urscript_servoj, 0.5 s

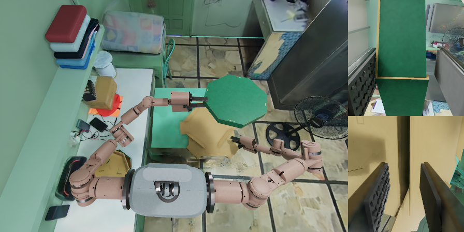R joints -23 27 -35 -70 19 -36 -44, 403 -492 65, 48 62 -62, 38 48 79, 26. L joints -141 -100 140 -74 82 -37 -41, 448 -179 566, 0 -100 5, -11 -5 -99, 47. Camera -15 -29 1345, 43 2 -90, 3 -100 0
servoj([-0.3999, 0.4767, -0.6044, -1.2180, 0.3323, -0.6318, -0.7648]) # right
rq_move(174) # right
servoj([-2.4621, -1.7467, 2.4500, -1.2865, 1.4264, -0.6476, -0.7073]) # left
rq_move(109) # left

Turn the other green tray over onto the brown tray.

rq_move(173) # right
servoj([-2.0540, -1.7758, 2.3519, -1.3403, 1.1953, -0.7967, -0.3063]) # left
rq_move(162) # left
